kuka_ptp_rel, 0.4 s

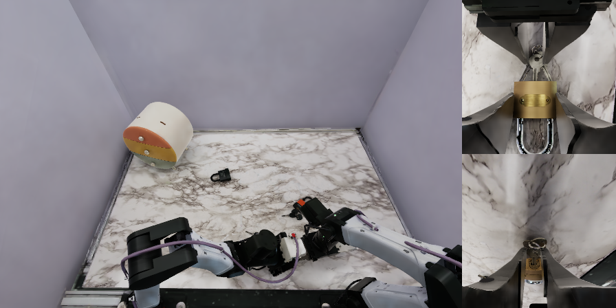R joints 29 73 35 -50 1 107, 153 -182 23, 4 0 -100, -98 -21 -4, 19. L joints -71 106 42 36 6 5, 141 -122 26, 20 -86 -47, -98 -21 -4, 48. Camera -106 35 824, 66 3 -75, 1 -100 -3

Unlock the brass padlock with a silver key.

R: PTP_REL {A1 -0.28, A2 0.10, A3 0.02, A4 -0.35, A5 0.51, A6 -0.19}
R: GRIP(16.0)
L: PTP_REL {A1 -0.07, A2 -0.04, A3 0.03, A4 -0.07, A5 -0.05, A6 -0.03}
L: GRIP(3.4)
